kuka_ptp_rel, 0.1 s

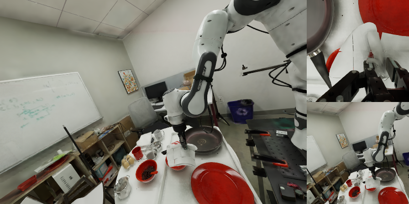R joints -2 17 19 -132 -11 150 6, 506 169 201, 2 1 -100, -34 94 0, 27. Camera 255 603 625, 62 -75 -21, -77 -54 -35

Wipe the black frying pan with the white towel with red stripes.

PTP_REL {A1 1.19, A2 0.98, A3 0.16, A4 1.57, A5 -0.34, A6 -0.78, A7 1.37}
GRIP(0.0)
